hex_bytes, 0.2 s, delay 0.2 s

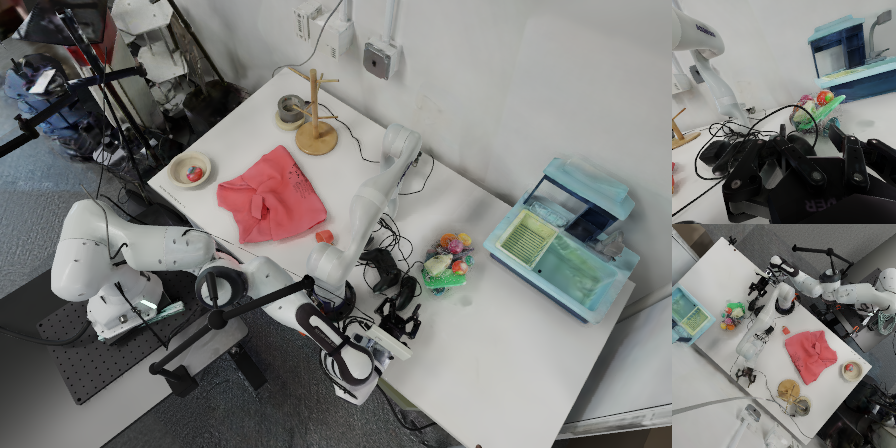R 228 1269 395, 55 -2 83, 80 28 -53, 64. Camera 1355, 0 89 46, 100 0 0

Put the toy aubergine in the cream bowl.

7077F284E8226F37B442D
